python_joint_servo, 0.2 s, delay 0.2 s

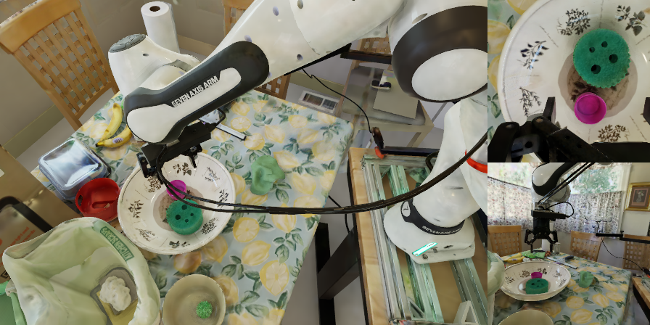R joints 2 27 -10 -100 14 120 37, 624 -49 176, -11 14 -98, 79 61 -1, 88. Camera 423 351 812, 4 -58 -82, -100 -8 0
arm.servo_j([0.032, 0.480, -0.175, -1.751, 0.239, 2.094, 0.646])
arm.gripper.move(0.088)

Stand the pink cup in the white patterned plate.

finish()
